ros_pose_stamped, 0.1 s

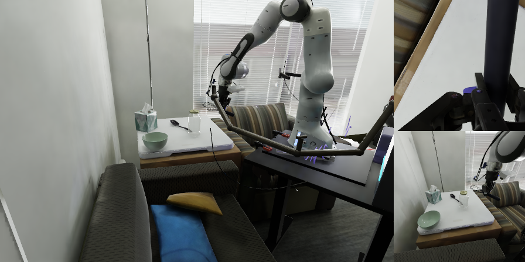R 497 35 187, 5 3 -100, 7 100 3, 23. Camera -276 1161 584, 61 -70 -36, -75 -66 1
pose: {position: {x: 0.4965, y: 0.0348, z: 0.1869}, orientation: {x: 0.035, y: 0.999, z: 0.017, w: 0.026}}
gripper: {position: 0.0226}

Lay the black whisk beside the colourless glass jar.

pose: {position: {x: 0.5131, y: 0.0305, z: 0.1356}, orientation: {x: 0.036, y: 0.999, z: 0.006, w: 0.022}}
gripper: {position: 0.0000}
